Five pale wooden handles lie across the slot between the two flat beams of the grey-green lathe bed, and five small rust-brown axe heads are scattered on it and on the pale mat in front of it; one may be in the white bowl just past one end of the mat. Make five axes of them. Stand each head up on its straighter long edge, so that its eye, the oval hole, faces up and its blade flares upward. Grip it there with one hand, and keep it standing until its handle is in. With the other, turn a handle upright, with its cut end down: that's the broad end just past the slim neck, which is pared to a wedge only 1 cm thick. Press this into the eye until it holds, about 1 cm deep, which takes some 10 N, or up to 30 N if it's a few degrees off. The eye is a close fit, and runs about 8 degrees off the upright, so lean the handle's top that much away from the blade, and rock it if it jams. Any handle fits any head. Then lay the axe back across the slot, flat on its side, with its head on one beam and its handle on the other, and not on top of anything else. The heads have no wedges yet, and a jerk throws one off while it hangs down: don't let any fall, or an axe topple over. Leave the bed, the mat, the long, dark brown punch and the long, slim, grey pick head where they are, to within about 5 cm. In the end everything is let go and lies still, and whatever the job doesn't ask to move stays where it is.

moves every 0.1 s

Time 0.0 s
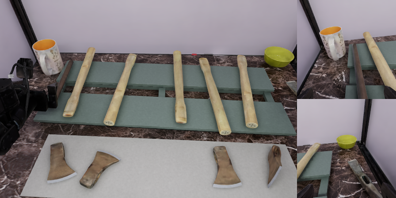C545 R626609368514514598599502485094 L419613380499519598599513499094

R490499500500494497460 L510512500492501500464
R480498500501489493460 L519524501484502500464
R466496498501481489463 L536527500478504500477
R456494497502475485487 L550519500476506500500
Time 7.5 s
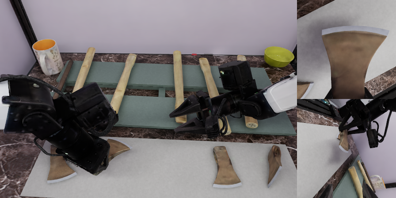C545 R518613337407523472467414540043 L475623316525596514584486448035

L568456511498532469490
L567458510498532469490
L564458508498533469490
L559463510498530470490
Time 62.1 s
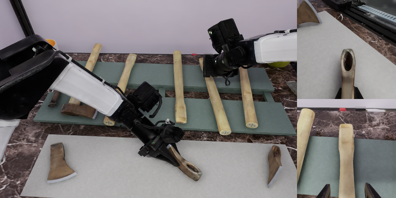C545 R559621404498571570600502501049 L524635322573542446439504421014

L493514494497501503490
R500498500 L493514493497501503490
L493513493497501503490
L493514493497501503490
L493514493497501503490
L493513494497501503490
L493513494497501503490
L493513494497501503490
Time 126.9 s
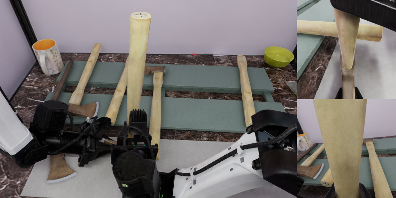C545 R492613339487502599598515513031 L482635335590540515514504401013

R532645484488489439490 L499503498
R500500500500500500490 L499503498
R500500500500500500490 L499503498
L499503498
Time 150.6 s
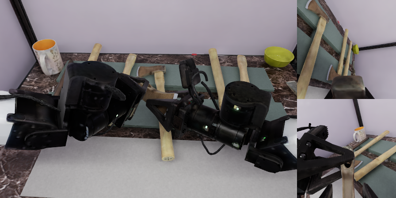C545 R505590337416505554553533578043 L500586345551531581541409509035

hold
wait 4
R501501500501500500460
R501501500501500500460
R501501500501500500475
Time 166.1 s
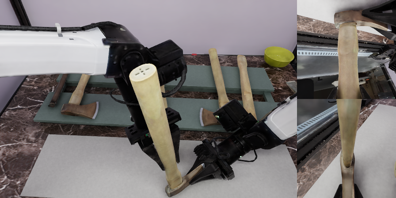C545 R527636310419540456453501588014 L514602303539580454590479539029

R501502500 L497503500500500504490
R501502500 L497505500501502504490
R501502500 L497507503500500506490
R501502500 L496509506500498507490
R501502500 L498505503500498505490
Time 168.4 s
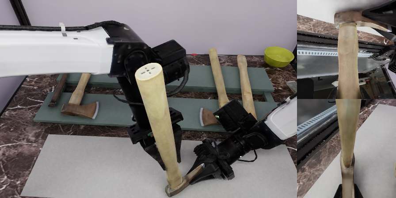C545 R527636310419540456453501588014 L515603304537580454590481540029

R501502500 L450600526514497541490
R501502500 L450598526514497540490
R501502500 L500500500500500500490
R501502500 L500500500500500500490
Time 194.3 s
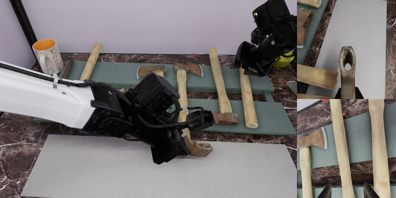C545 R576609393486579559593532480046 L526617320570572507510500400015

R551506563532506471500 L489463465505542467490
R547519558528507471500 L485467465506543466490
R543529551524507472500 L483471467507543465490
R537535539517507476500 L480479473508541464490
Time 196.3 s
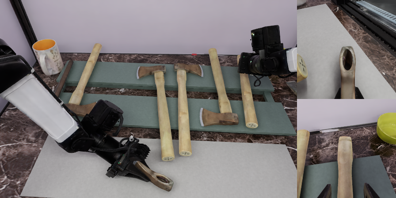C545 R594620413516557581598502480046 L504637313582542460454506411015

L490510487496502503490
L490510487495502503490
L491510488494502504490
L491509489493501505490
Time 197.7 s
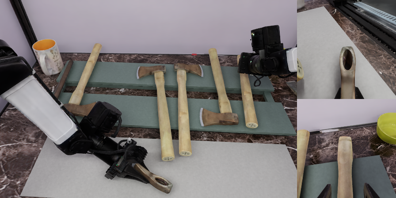C545 R594620413516557581598502480046 L504637312582540459452508413015

L495507495495500504490
L495507495496500505490
L495507495496499505490
L495508495496499505490
L495508495496499505490
L495507496496499505490
L495507496496499505490
L495507496496499505490
L495507496496499505490
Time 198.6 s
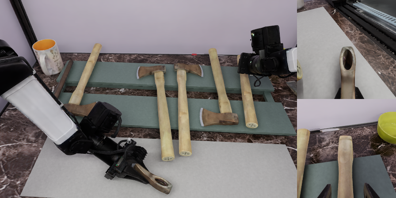C545 R594621413516557581598502480046 L504637312582540458452508413015

L495507496496499505490
L495507496496499505490
R500505506501500501500 L495506496497499505490
R500511512502499501500 L495505496497499505490
R500520517 L495505496497499505490
R501527521 L495505497497499505490
R503528523502500500500 L495505497497499505490
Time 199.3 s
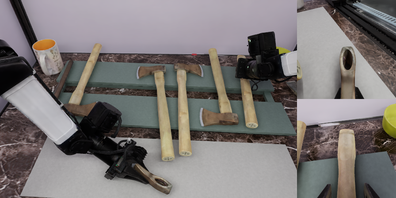C545 R593629414515559579598501481046 L504637312582540458452507413015

R503523524503500500500 L495505497497499505490
R502509521504500501500 L496505497497499505490
R501499518505500501500 L496505496497499505490
R502499511503500500500 L496505497497499505490
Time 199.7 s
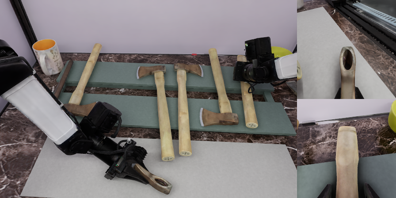C545 R594633417514559580598502481046 L504637312582540458452507413015

R502499509 L495505497497499505490
R501499509 L495505498497499505490
R501499509 L495505497497499505490
R502499508 L495505497497499505490
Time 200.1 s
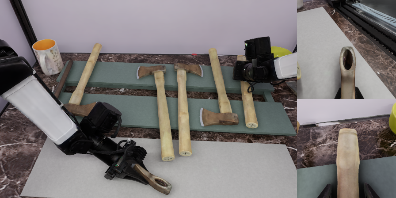C545 R594633419514558580598502481046 L504637312582540458451507413015

R502500505 L495505496497499505490
R502500502 L496505497498499505490
L496505497498499505490
L496505498498498505490
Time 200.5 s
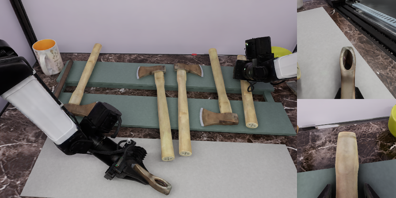C545 R594632420515557581598502481046 L503637312581540458451507413015

L496505498498498505490
L496505499498498505490
L496505499498498505490
R499501499500500500460 L496505499498498505490
R499501499500500500460 L496505499498498505490
R499501499499500500470 L496505499498498505490
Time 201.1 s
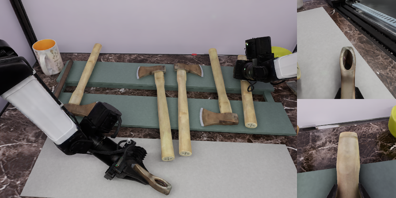C545 R594632420515557581598502481028 L503637312581540458451507413015

R500501499499501500472 L496505499498498505490
R500501499499501500472 L496505499498498505490
R500501499499501500472 L496505499498498505490
R500490493 L496505499498498505490
R499480487 L496505499498498505490
R498466481 L496505499498498505490
R499452476500502501490 L496505499498498505490
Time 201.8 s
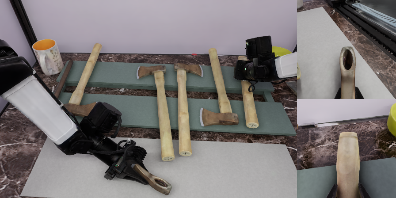C545 R595632418515559579598501481028 L503637312581539458451507413015

R490446469501503504490 L496505498498498505490
R480443468504504507490 L496505499498498505490
R463453457502504510490 L496505499498498505490
R452467447500505511490 L496505499498498505490
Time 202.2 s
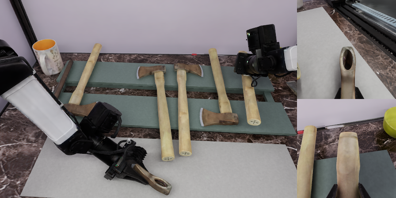C545 R587620409512560579598506481028 L503637312581539458451507413015

R447476436497505512490 L496505499498498505490
R447479431497505513490 L496505499498498505490
R452479428496505513490 L496505499498498505490
R456478428496505514490 L496505499498498505490
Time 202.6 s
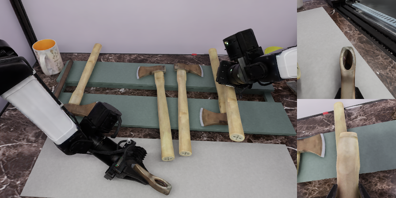C545 R566617390503566575597516482028 L503637312581539458451507413015

R459480426493505515490 L496505499498498505490
R460485422489504515490 L496505499498498505490
R464488418483503515490 L496505498498498505490
R466489415478502515490 L496505499498498505490
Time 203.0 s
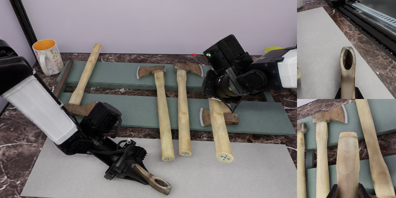C545 R549614368493573568595526481028 L503637312581539457451507413015

R470484413473502515490 L496505499498498505490
R470474413470502516490 L496505499498498505490
R472462417468503517490 L496505499498498505490
R476456418466503516490 L496505499498498505490
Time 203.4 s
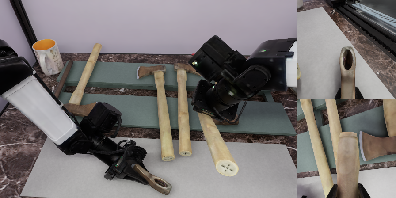C545 R536610346481587546591533474028 L503637312581539457451507413015

R481458421464503514490 L496505499498498505490
R484462422463502511490 L496505498498498505490
R485469424462501509490 L496505498498498505490
R484476426461500507490 L496505499498498505490
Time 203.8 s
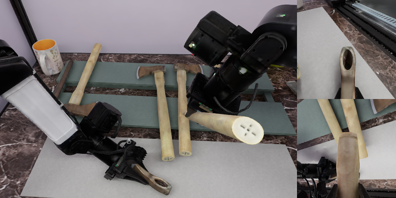C545 R527598329468593521585537463028 L503637312581539457451507413015

R481485431459499505490 L496505499498498505490
R479492434458499503490 L496505499498498505490
R478495438459499502490 L496505499498498505490
R478494441460499502490 L496505499498498505490
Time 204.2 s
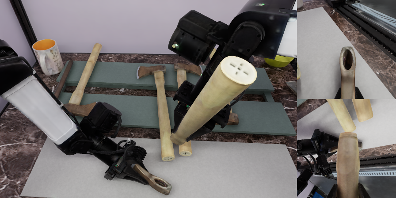C545 R519597315464593489584527453028 L503637312581539457451507413015

R479493448464498502490 L496505499498498505490
R480493456468498502490 L496505499498498505490
R484497466476499502490 L496505499498498505490
R489501473482499502490 L496505499498498505490
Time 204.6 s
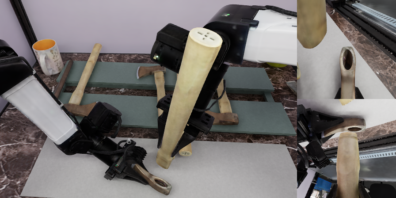C545 R511599308462587468584518448028 L503637312581539457451507413015

R494505480488499502490 L496505499498498505490
R497510485491499502490 L496505499498498505490
R501517487492499500490 L496505499498498505490
R505522487492499498490 L496505499498498505490
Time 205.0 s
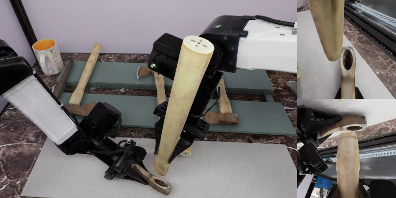C545 R510604307462586465584516447028 L503637312581539457451507413015

R505514487492499498490 L496505499498498505490
R504506488493499499490 L496505499498498505490
R502498488494499501490 L496505498498498505490
R503496488494499501490 L497505498498498505490
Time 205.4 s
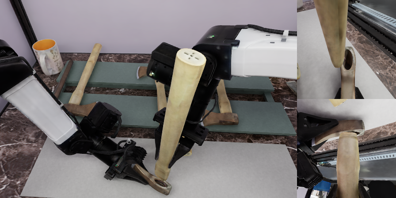C545 R510607307463586464584514447028 L503637312581539457451506413015

R503496488494499501490 L496505499498498505490
R504496488494499500490 L496505499498498505490
R504496489494500500490 L496505500498498505490
R504496491496500500490 L496505499498498505490
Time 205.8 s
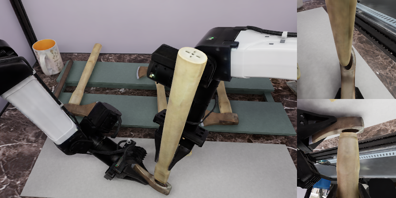C545 R510607305463584461584513447028 L503637312581539457451506413015

R503496493 L496505499498498505490
R502495496 L496505499498498505490
R500493498 L496505499498498505490
R500493499 L496505499498498505490
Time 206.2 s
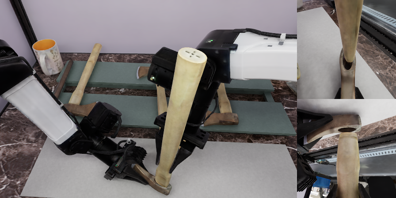C545 R511608304463583459584511447028 L503637311581539457451506413015

R500494499 L496505499498498505490
R500495499 L496505499498498505490
R500497500 L496505499498498505490
L496505499498498505490
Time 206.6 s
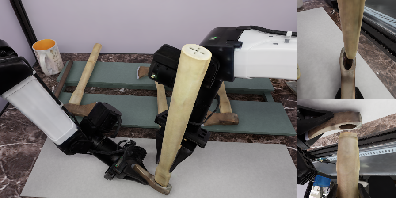C545 R511606304462583460584512447028 L503637311581539457451506413015

L497505499498498505490
L497505498498498505490
R504499501500496499490 L497505499498498505490
R507497500501493499490 L496505499498498505490
R505494503502492500490 L496505500498498505490
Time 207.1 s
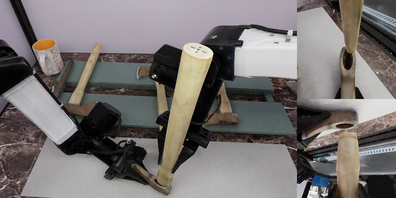C545 R512605303464584458585511449028 L503637311581539457451506413015

R501493506503492502490 L496505500498498505490
R499503508502494501490 L496505499498498505490
R498515507501496500490 L496505498498498505490
R498519506 L496505498498498505490
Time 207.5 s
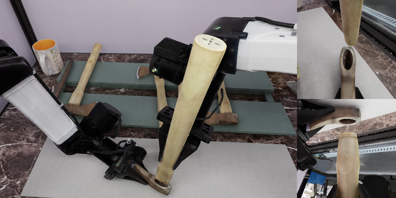C545 R512602303463583459587515453028 L503637311581539457451506413015

R498518505 L496505499498498505490
R498518505 L496505500498498505490
R499518505 L496505499498498505490
R499518505 L497505499498498505490
R499518505 L496505498498498505490
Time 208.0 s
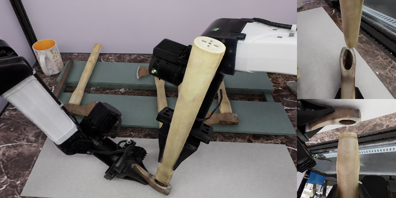C545 R512603303464583458588514454028 L503637311581539457451506413015

R499516505 L496505499498498505490
R500511504 L496505500498498505490
R500504504 L496505499498498505490
R500499503 L496505499498498505490
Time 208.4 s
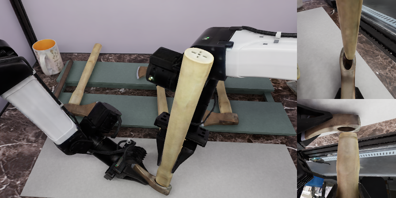C545 R512607304466584457588512455028 L503637311581539457451506413015

R500498502 L496505499498498505490
R500498501 L497505499498498505490
R501498500 L497505499498498505490
R501498500 L497505499498498505490
L496505500498498505490
L496505500498498505490
R500498500 L496505499498498505490
L496505498498498505490
L496505498498498505490
L496505499498498505490
R500500502 L496505500498498505490
R499503503501501501490 L496505500498498505490
R499504502 L497505499498498505490
R499505502 L496505498498498505490
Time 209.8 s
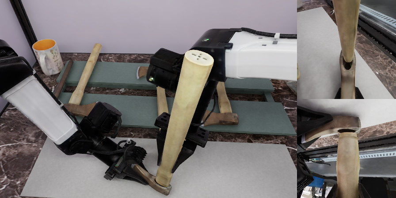C545 R512609304466584457588512454028 L503637311581539457451506413015

R499503502 L496505498498498505490
R500502503 L497505500499498505490
R500504503 L497505499498498505490
R502506504501501500490 L496505500498498505490
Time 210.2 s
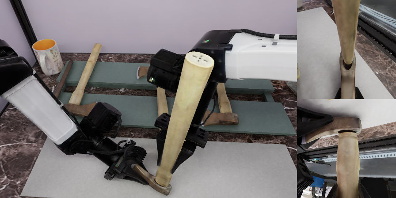C545 R511609304465583458588514454028 L503637311581539457451506413015

R503508505501500499490 L496505500498498505490
R504508506501498498490 L496505500498498505490
R503507503502499497490 L496505498498498505490
R502507501502501498490 L496505498498498505490
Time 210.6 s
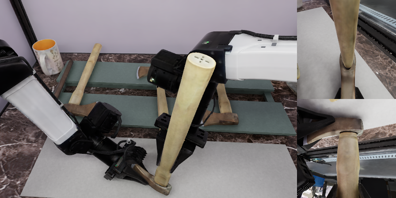C545 R511609305464583457588514454028 L503637311581539457451506413015

R501508501502503497490 L496505498498498505490
R501509500502504497490 L497505500499498505490
R503510503502502495490 L496505500499498505490
R503509506502500494490 L496505500499498505490
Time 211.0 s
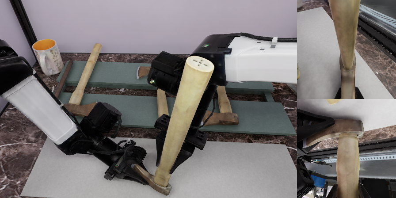C545 R511611305464583458587514453028 L503637311581539457451506413015

R502505503502500496490 L496505500498498505490
R499502499501499498490 L497505499499498505490
R499503499 L497505499498498505490
R499503500 L496505499498498505490
R499504501 L496505500499498505490
R499504501 L496505500499498505490
R499504501 L497505499499498505490
R499504501 L496505500499498504490
R499503501 L497505500499498505490
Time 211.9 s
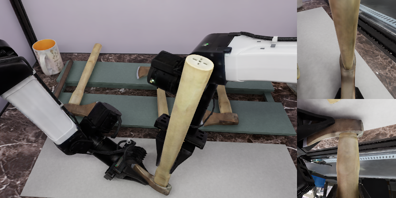C545 R511610305464583458587514453028 L503637311581539457451506413015

R500504502 L496505500499498505490
R500503501 L497505499499498505490
R500502501 L496505500498498505490
L496505500499498505490
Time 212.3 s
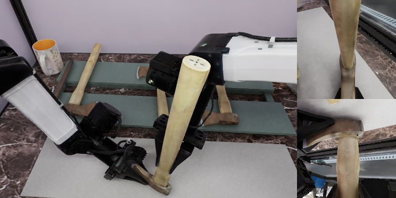C545 R511611305465583458587513453028 L503637311581539457451506413015

L496505500499498505490
L496505499498498505490
L497505499499498504490
L497505500499498504490
L497505499499498504490
R510527509505500491490 L496505500499498504490
R519552518510501482490 L496505500499498504490
R532575526515500474490 L496505500499498504490
R545596533519500466490 L497505499499498504490
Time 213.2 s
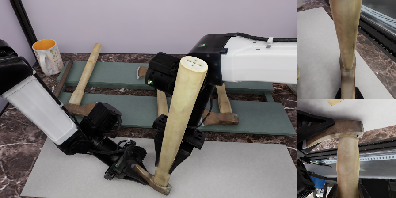C545 R510611305465584458588513453028 L503637311581539457451506413015

R546595531519500466490 L497505499499499504490
R545590530519499467490 L497505499499498504490
R500500500500500500490 L496505500499499504490
R500500500500500500490 L497505499499499504490
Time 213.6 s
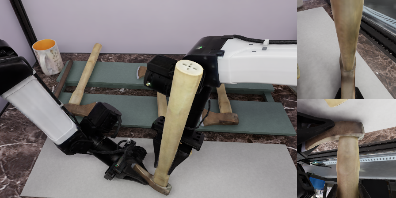C545 R510612305466584457588512453028 L503637311581539457451505413015

R501502500 L496505500499498504490
R501503501 L497505499499499504490
R501502501 L497505500499498504490
R500501500 L497505499499499504490
R500500500500500500490 L497505499499499504490
L496505500499499504490
L497505499499499504490
L497505499499498504490
L497505499499499504490
L496505500499498504490
L496505500499498504490
L497505499499499504490
L497505499499499504490
L497505500499499504490
L496505500499498504490
L496505499499498504490
L496505499499499504490
L497505499499499504490
L497505499499499504490
L499500499500500502528
L501495500500500500528
L489485499499503498525
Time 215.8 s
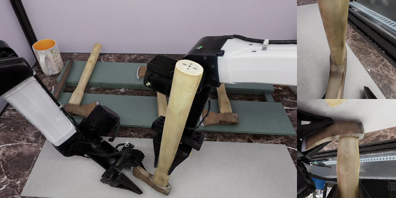C545 R510612305466584457588512453028 L501639309580540455450500413041

L484471505501505493500
R496499503504500508490 L473462512500503494500
R493498505508499516490 L468452519500502493500
R501497502511499523490 L472447526501495497500
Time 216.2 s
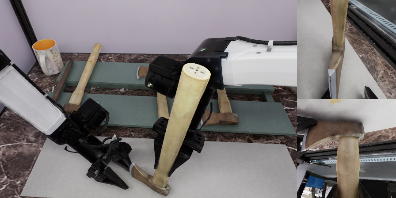C545 R511612304463583459588517455028 L491636312578543454453492412042

R504496501514500529490 L479446533502489501500
R508496500515500532490 L484449537504481506500
R508496500516500533490 L487453544507476510500
R508496499516499533490 L487457546508472512500
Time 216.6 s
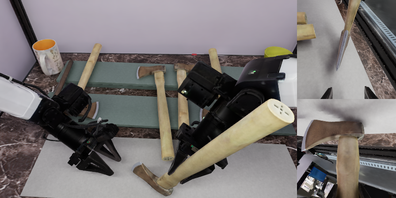C545 R517612300444577470580542458028 L482627317579550464469481407042

R509496499517499533490 L485460546508469514500
R506490499518498536490 L482462546507467514500
R504483499519497539490 L480463546508466514500
R503474498518496537490 L479462546508465513500
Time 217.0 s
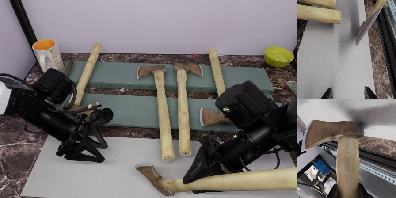C545 R524615297427565480567565465028 L475622323573566484500476403042

R502464497518495535490 L478460546509464512500
R500454499515494526490 L477455547511463511500
R499445499513492519490 L475452548513462510500
R497441501517487513490 L473451546514461509500
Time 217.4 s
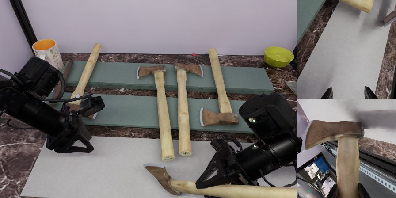C545 R530615295424562484564571471028 L466618328561580504534478409042

R496440503522483511490 L472451545514461509500
R497437509527480509490 L470451542515460508500
R500437514530479507490 L470449541516461507500
R507433526531484505490 L470452536516463507500
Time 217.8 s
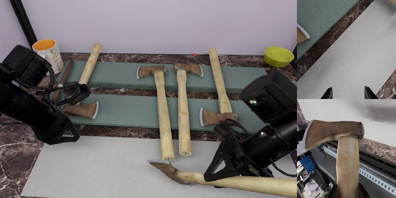C545 R534607298432572486574567491028 L455614333541589522566488426042

R511429536532489504490 L471454532515466506500
R513428549532496504490 L478460526513473505500
R513428558532501505490 L483466521512479504500
R514436565531504505490 L494467521514487499500
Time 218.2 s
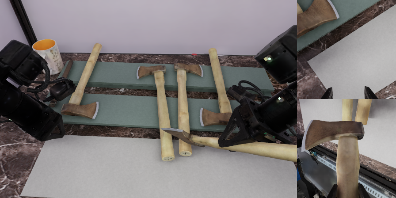C545 R542595312441581504581559505028 L446612332522594527582497442042

R515444569530506504490 L504466524516493495500
R517457571528506502490 L510464528518496493500
R517466573526505500490 L512463529519498492500
R518474574525503498490 L513463529519498491500
